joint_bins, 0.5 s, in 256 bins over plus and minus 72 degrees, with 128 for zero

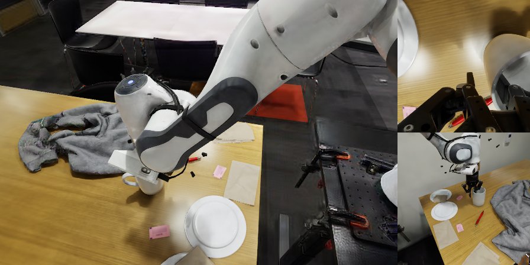R joints 18 54 -15 -88 14 137 99, 684 60 101, -3 -4 -100, 98 -20 -2, 32. Camera 477 406 696, 16 -67 -73, -97 -23 -1

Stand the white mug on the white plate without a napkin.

127 128 129 128 127 128 128 0
